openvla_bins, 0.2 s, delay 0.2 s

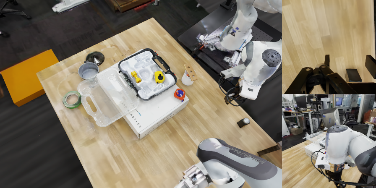R 477 33 1001, 0 48 87, 93 -33 18, 65. Camera 1027, 0 -46 -89

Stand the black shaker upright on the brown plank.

140 139 124 128 127 127 185
